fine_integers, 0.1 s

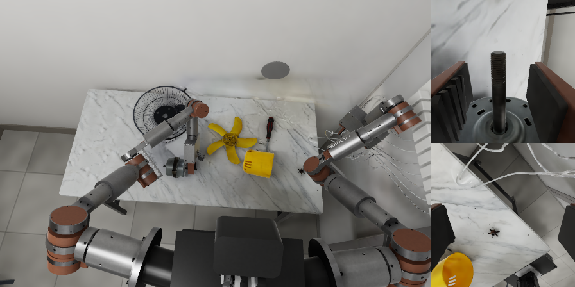R 464 -445 220, 2 2 -100, -71 -70 -3, 72. L 354 171 44, -71 -1 -70, -70 4 71, 37. Camera -24 54 1246, 39 2 -92, 6 -100 1
46411,-44526,21953,-28726,11965,-217,7179,35415,17089,4403,17149,-17813,-6996,3656

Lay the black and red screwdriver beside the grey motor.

46411,-44526,21953,-28729,11938,-217,7163,36837,16866,5823,17169,-17848,-6963,3573
